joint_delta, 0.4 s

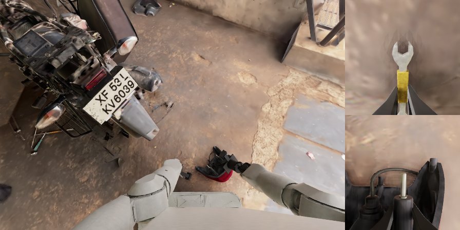R joints -16 -25 76 31 -37 20 12, 380 -216 80, 45 47 -76, 74 -67 3, 19. L joints 21 -3 -81 -7 -30 1 23, 310 76 25, 0 0 -100, -92 38 0, 12. Torso joints -577. Base. Camera 157 60 1195, 44 2 -90, 0 -100 -3

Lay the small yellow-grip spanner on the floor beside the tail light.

R494525500447499526520481 L500499500505500500499488 T499 B500500500
